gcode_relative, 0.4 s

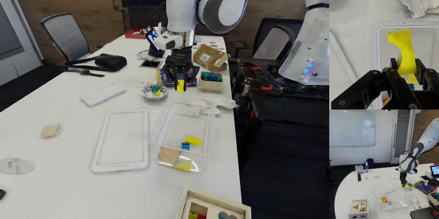R 477 200 182, -5 -6 -100, -99 9 4, 30. Camera 415 783 510, 17 -78 -60, -98 -21 0

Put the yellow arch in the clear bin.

G91 G1 X-26.8 Y18.3 Z-78.7 A0.1 B0.0 C0.0 S0.0
